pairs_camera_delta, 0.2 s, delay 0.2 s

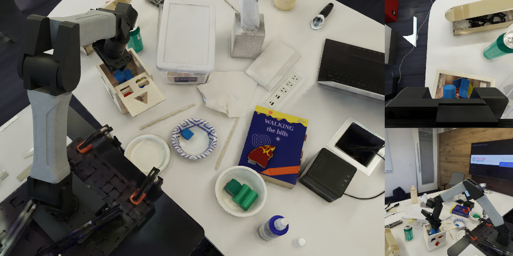R -250 -184 972, -41 16 90, 72 -55 42, 26. Camera 932, 0 -45 -89

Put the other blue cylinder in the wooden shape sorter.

position x=+2 y=+5 z=+29 rotation rx=+0.6 ry=-0.7 rz=+2.0 grip=-10
